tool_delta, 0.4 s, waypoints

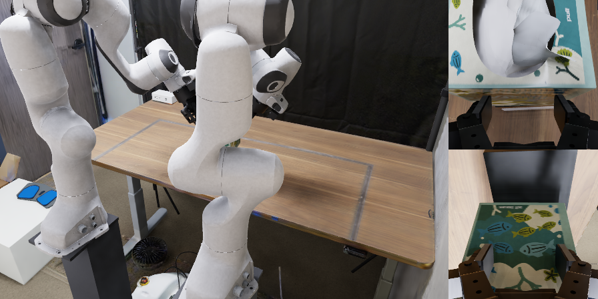R 53 555 1164, -48 85 22, -36 3 -93, 56. L -77 558 1213, 51 85 -15, -35 4 -94, 55. Camera 764, 0 48 87, 100 0 0

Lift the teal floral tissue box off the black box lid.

R465500516497500501501 L499497490498500495501
